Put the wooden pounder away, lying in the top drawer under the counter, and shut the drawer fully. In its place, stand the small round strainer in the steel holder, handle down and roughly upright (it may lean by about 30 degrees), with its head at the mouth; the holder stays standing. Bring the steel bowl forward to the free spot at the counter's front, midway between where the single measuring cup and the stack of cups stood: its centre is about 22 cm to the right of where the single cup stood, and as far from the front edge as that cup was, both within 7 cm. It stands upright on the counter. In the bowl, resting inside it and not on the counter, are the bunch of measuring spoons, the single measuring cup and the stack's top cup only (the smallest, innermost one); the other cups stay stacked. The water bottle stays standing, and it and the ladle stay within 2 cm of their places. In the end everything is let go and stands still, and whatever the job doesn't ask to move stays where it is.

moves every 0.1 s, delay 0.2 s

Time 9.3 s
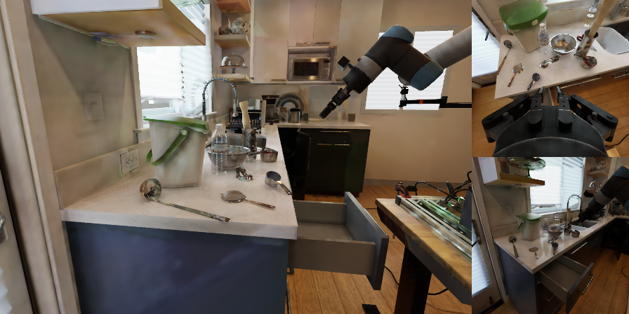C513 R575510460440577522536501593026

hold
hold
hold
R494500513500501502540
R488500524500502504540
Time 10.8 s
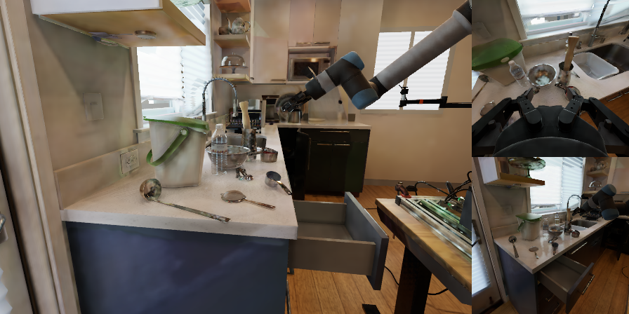C513 R550510510425556536548507588075

R470501560501505509500
R474502553501505508500
R482501537501503506500
R487501527501502505500
R494501512
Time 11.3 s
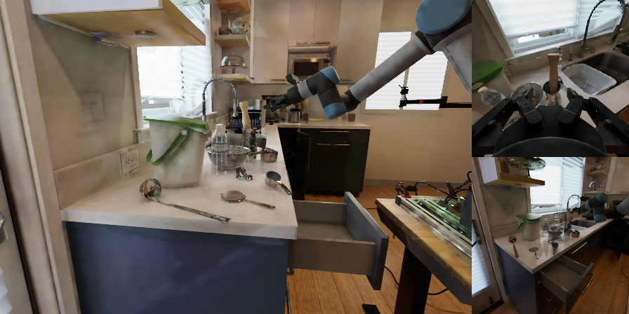C513 R537510536422545544553512584075

R497501506
hold
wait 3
R490508505501500500500
R479514510503500500500
R467521515504500501500
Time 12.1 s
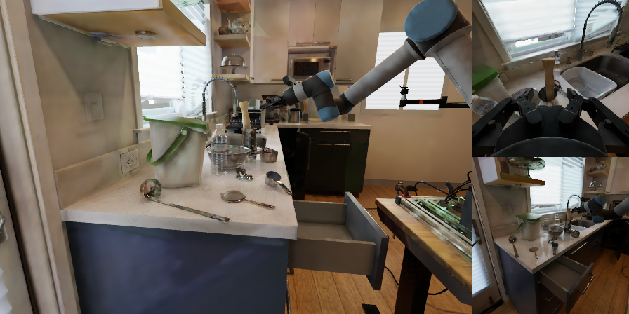C513 R535510540421543544554513583075

R463522516504500501500
R463521517
R466518516
R473514513
R478511510
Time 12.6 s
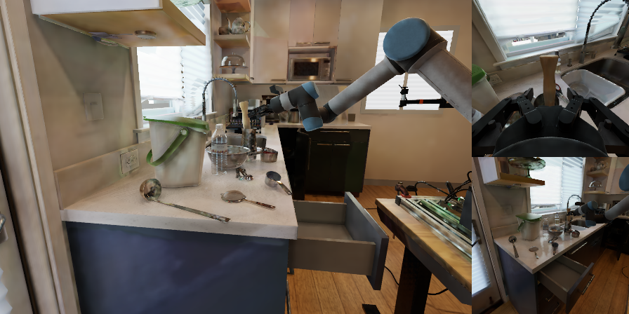C513 R520520548421540546554509584075

R488506505
R494503501
R499501498
R499501498
hold
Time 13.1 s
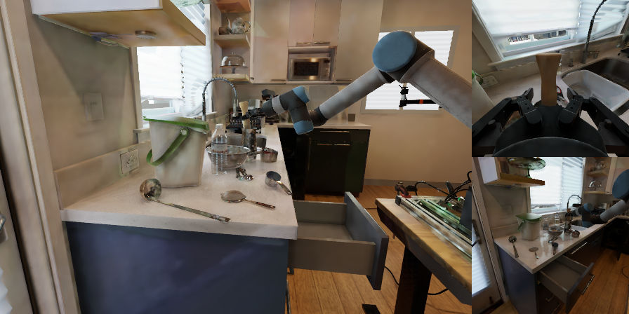C513 R515522551421540546554509584075

hold
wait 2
R500500500500500500460
R500500500500500500460
R500500500500500500460
R500500500500500500460
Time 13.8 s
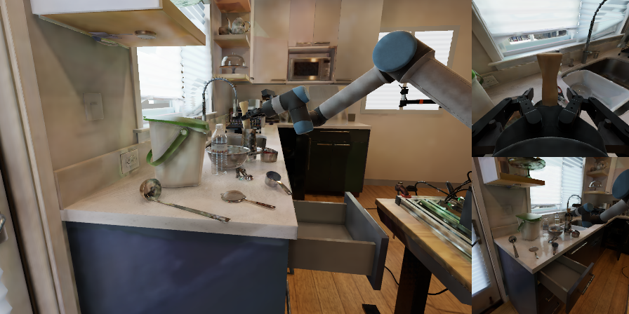C513 R514522551421540546554509584058

R500500500500500500460
R500500500500500500466
R500500500500500500467
R499486501500500500467
R498473502
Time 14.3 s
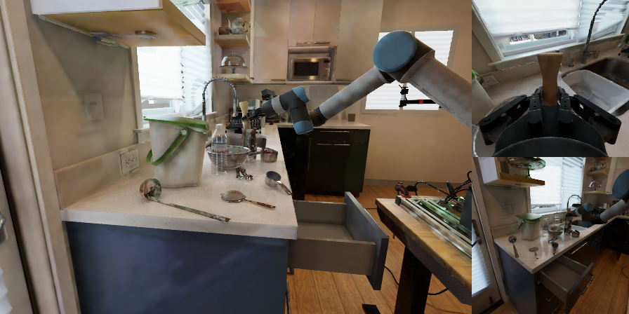C513 R514522551421540546554509584034

R497451503
R496437504
R495427505
R495426505
R496426505
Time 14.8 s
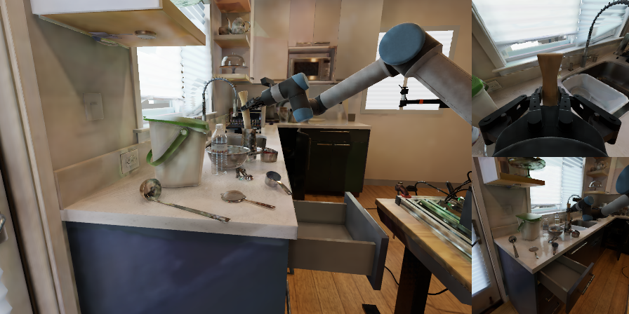C513 R513507552421541546554509584034

R496425505
R506431497498502503490
R516437490495505504490
R538467473488510506490
R551492463483513507490
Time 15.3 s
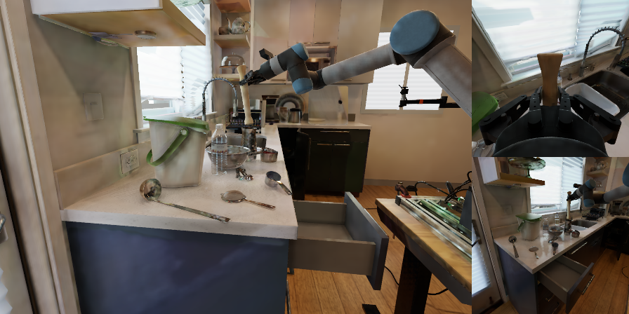C513 R512479553421541546555512583034

R561511454480514508490
R560510455480514508490
R560511455480514508490
R560512455480515508490
R559514454481516508490
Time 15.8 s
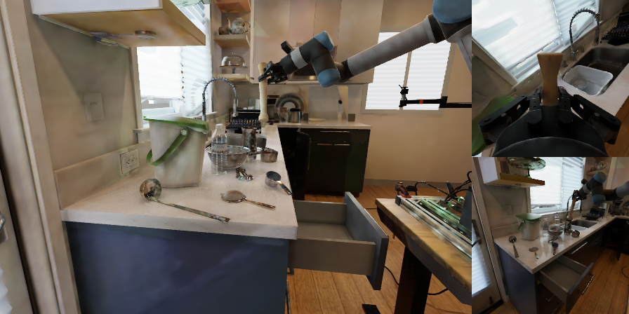C513 R535480535427547549567539563034

R558516454481517507490
R554519451482520505490
R551522450482522503490
R546527447483525500490
R543530446484526498490
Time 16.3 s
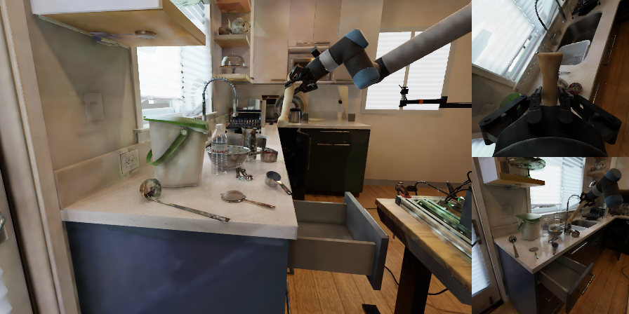C513 R563491511438558553576561523034

R537533443485528495490
R534536443486530493490
R530538442486532491490
R528539442486533490490
R526539442486533490490
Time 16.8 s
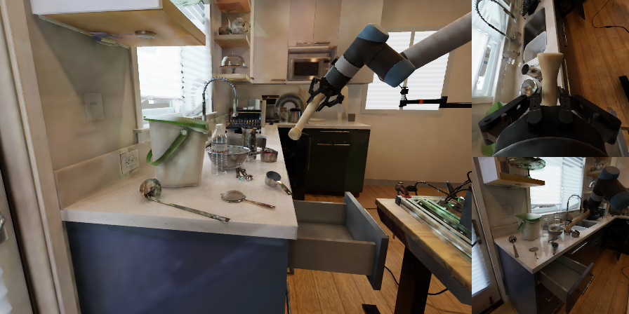C513 R579507488466574558580555477034

R526540442487532490490
R526541442487532490490
R525541441487533489490
R524541441486533489490
R524540440486533489490
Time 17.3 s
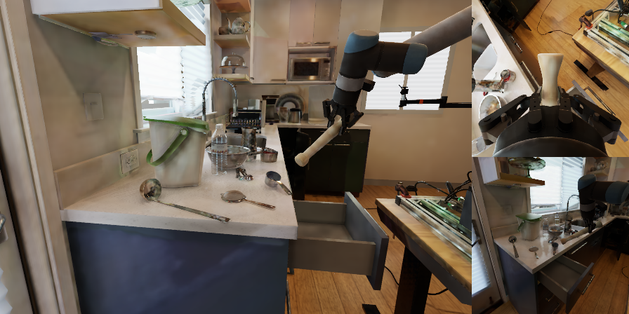C513 R592526461508588546563531429034

R520543443486531491490
R514545446487530492490
R499549458490523495490
R487550468493518498490
R473548483496510501490
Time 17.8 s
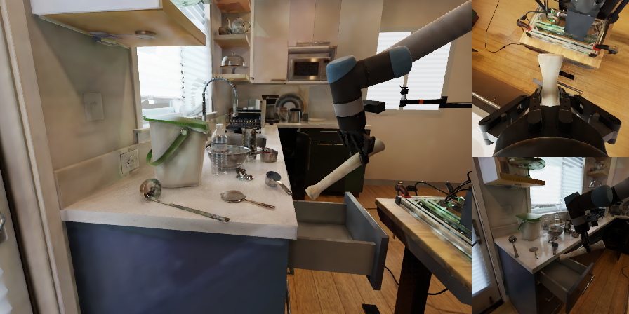C513 R601549433540591511519504402034

R468545491497507503490
R463542497499503506490
R463542498499503507490
R462541500499502511490
R462541502499501513490
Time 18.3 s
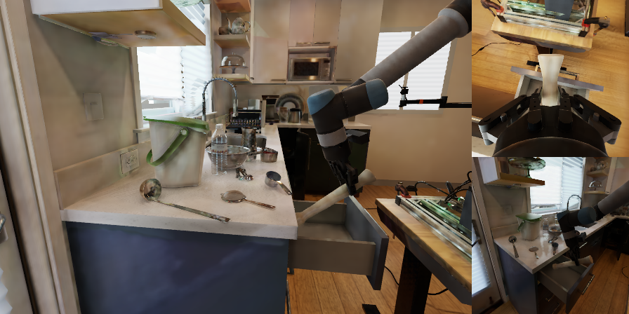C513 R588570429536593503508500400034

R463540503499501517490
R464540504498500519490
R470538504498500520490
R475537505498500519490
R481535504498501518490
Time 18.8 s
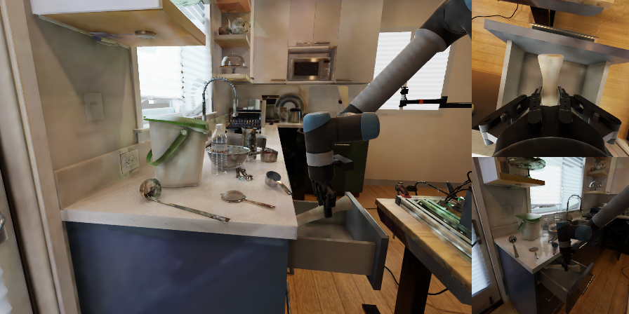C513 R571589430511599501507500400034

R484534504498500518490
R489528503499500516490
R492523503499500513490
R495513502499500507490
R498505502499500503490
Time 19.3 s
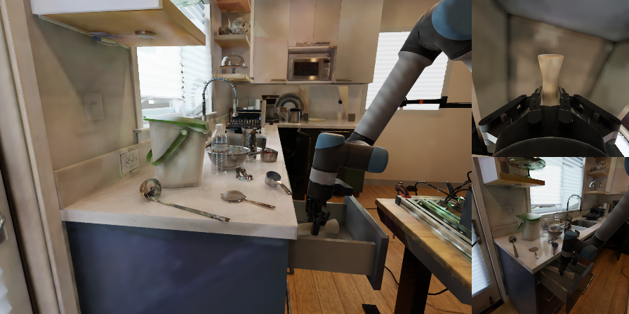C513 R565603431485599499507500400034

R499499502
R499499502
R498498502
R498498502
R498498501
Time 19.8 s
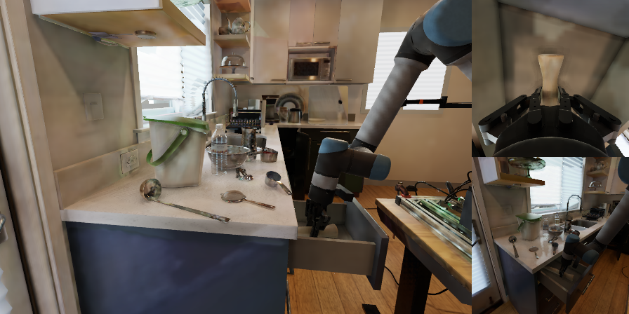C513 R564605431483599498507500400034

R499498501
R499499501
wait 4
R500499500500500500524
R500499500500500500524
R501485500500500500524
R503472499500500500518
R507449499500500500505
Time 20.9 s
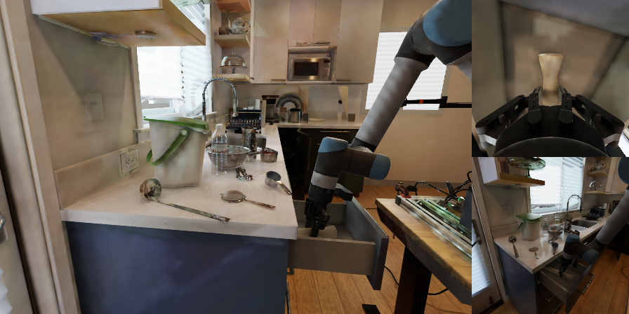C513 R564604431483599499507500400053

R510436498
R528435496500502500500
R543445493500504500500
R564470491500507500500
R571487489500508499500
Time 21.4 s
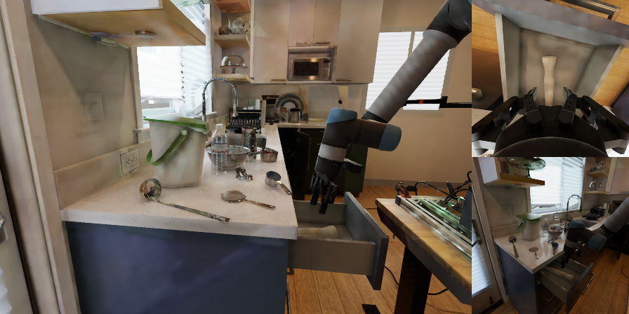C513 R573578430482598499505500400058

R578500489500509499500
R576500489500509499500
R574508489501509500500
R571516489501509500500
R547538493500506500500
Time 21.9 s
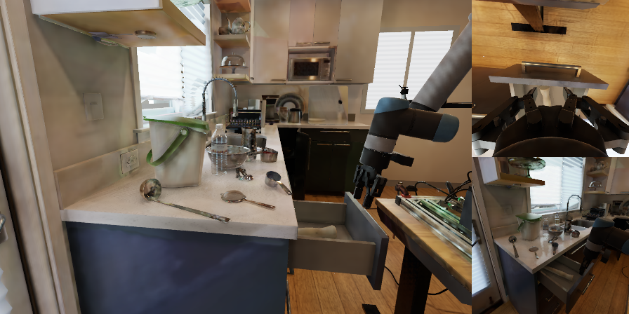C513 R606575424483598501492500400058

R524554498500503500500
R501554501
R496540501
R488520502
R486510501
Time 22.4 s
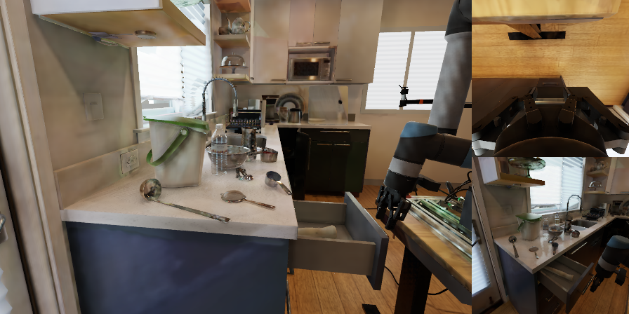C513 R617592423482598503486500401058

R481502502
R479502502
R464502504500500504500
R452502506501500507500
R442503507501500510500
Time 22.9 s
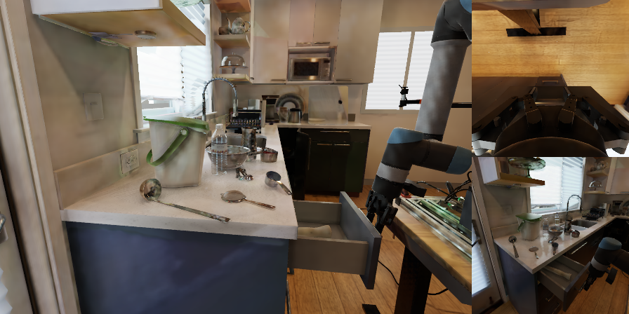C513 R607596424481598503486500401058

R441503507502500510500
R440503507502500510500
R439502507502500510500
R439503507501500510500
R439503506501500510500
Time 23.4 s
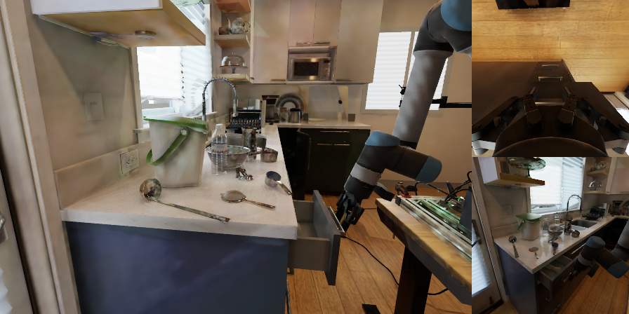C513 R582596428467594505486500401058

R446503506501500509500
R452502505501500508500
R466503503501500506500
R474503501501500505500
R488503499
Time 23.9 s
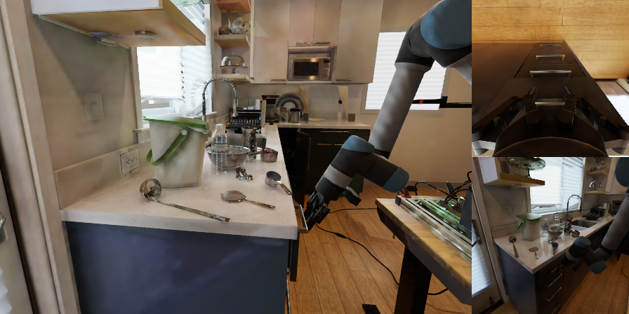C513 R556596432453588507486500401058

R496502499
R501502498
R501502499
R501502499
R501502499
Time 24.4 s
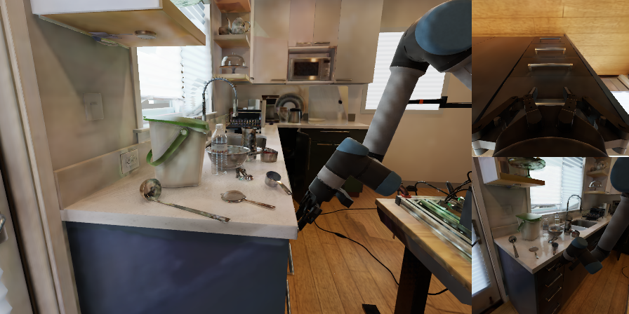C513 R553597432450587507486500401058

R501502499
R501502499
R501502499
R500501500
R498501500
R497501500
R498500500
R499500500
R498500501
R497500501
R498500501
R498500501
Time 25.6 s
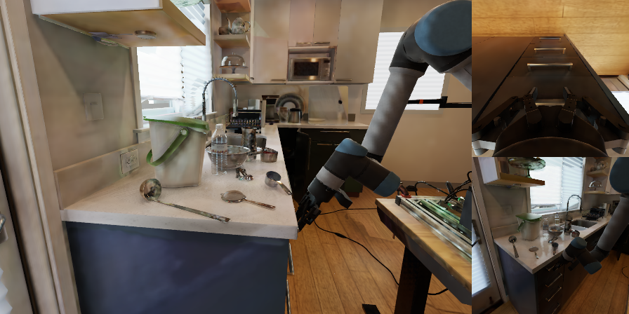C513 R552597432451587507486500401058

R497500501
R496500501
R500500500
R500500500
hold
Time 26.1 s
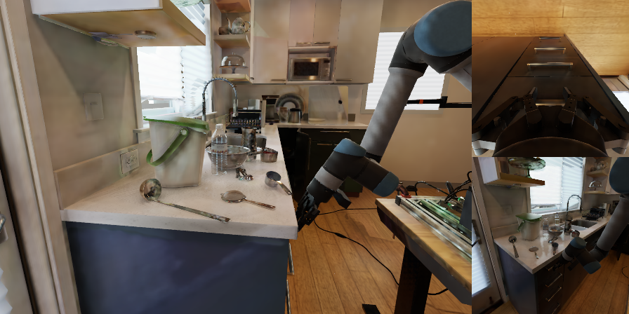C513 R551598432451587507486500401058

R498499500
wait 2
R510490499
R521481497
R529461503502497499500
R528448510504494499500
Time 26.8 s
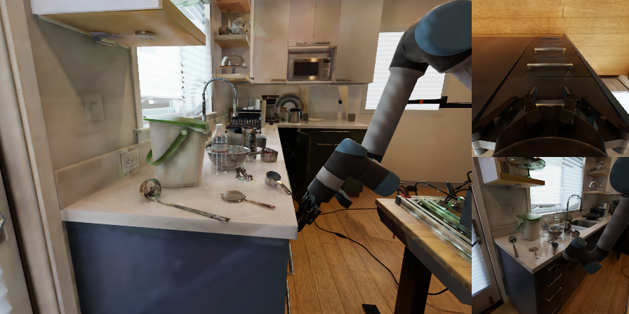C513 R555595431451587507486500401058

R508441529509486498500
R489445543512481498500
R473451556516475497500
R472456559516474496500
R470459561517473496500
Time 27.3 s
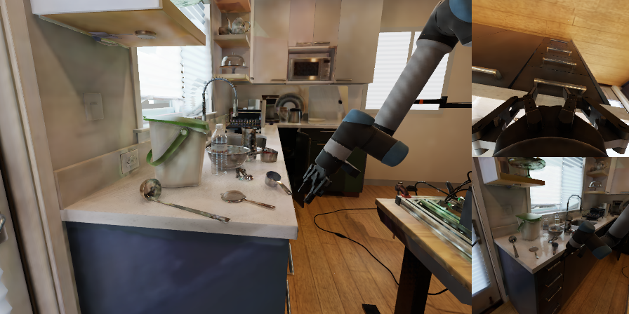C513 R557572444452587509508515401058

R470458562517474496500
R470458561517473497500
R471458561517473496500
R471458561517473496500
R471458562517474496500
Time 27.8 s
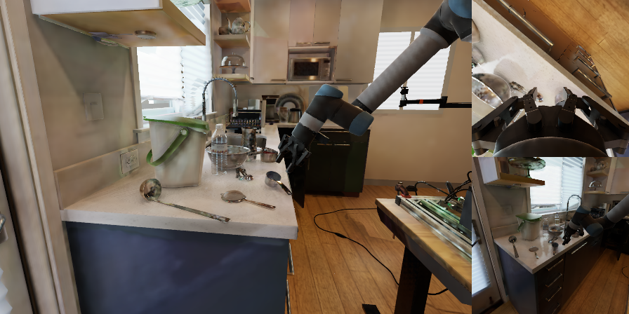C513 R544556469454588512546535418058

R471459562517474496500
R471461562517474496500
R471475554515477497500
R472489547512481497500
R479507529506490498500
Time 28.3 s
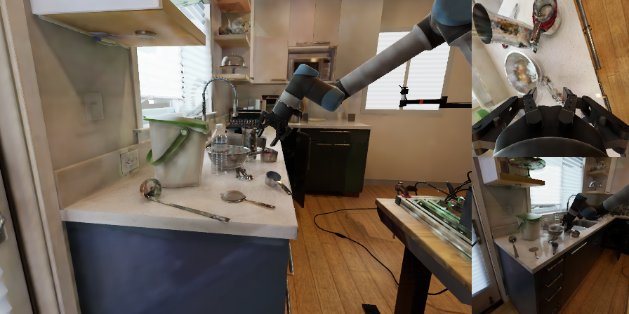C513 R530536498453587517577550460058

R485515516502496499500
R494515505
R498507502
hold
hold
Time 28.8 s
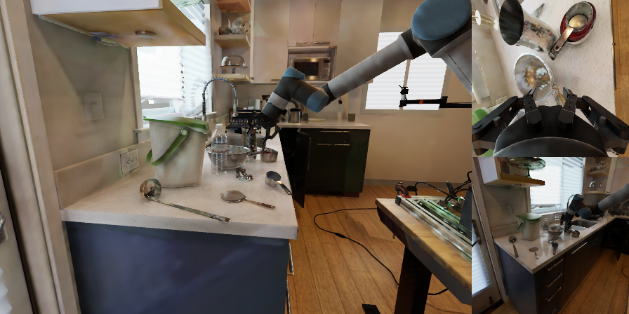C513 R523540506453587517581550470058

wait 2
R497507502500500500482
R494515504500500500482
R491521505500500500483
R490522505
R489522505
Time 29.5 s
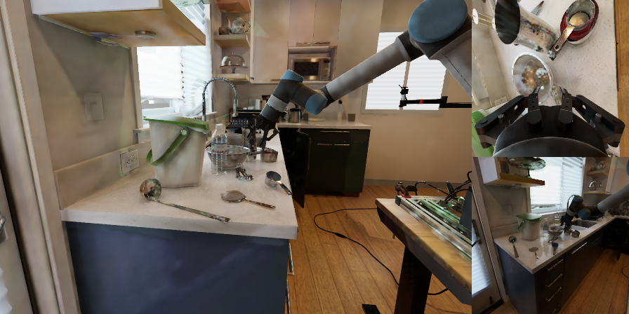C513 R522544507453587517581550470040

R488522504
R489519503
R490518502
R494511501
R497505500
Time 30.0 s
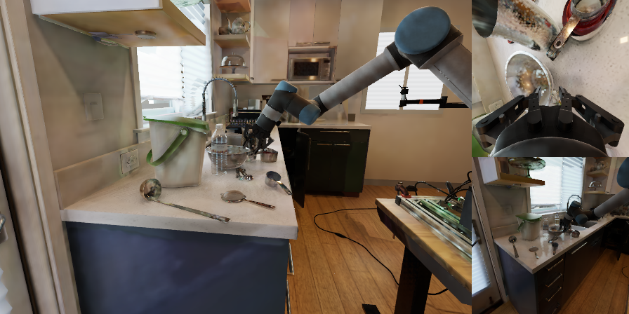C513 R517553509453587517581550470040

hold
hold
R499500500500500500460
R499500500500500500460
R499500499500500500461
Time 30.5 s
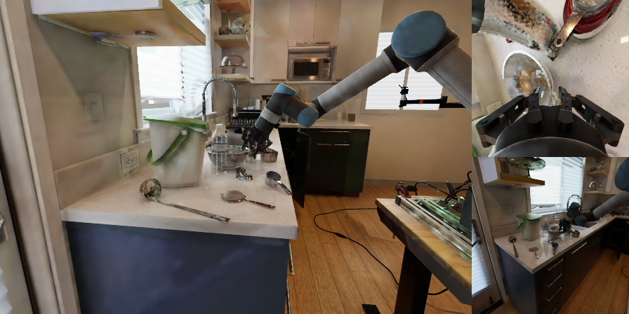C513 R516554509453587517581550470039

R500501499500500500477
R500501500500500500491
R500501500500500500492
R500501500500500499492
R492494505
